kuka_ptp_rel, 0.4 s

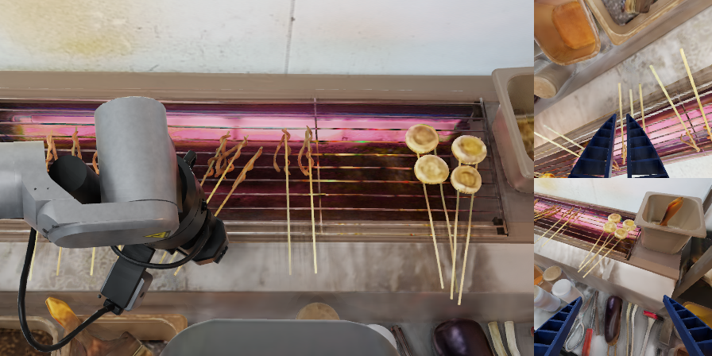R joints 62 -49 -69 -129 56 -57 43, 243 -411 290, 74 33 -59, 40 -92 -1, 102. L joints -107 58 -86 -113 -85 -68 41, 368 61 208, 18 -10 -98, 51 86 1, 12. Camera 16 -4 1043, 47 -4 -88, -1 -100 4

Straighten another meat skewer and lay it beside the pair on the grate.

L: PTP_REL {A1 0.77, A2 -0.72, A3 -0.50, A4 0.17, A5 -1.16, A6 0.79, A7 -0.60}
L: GRIP(12.0)
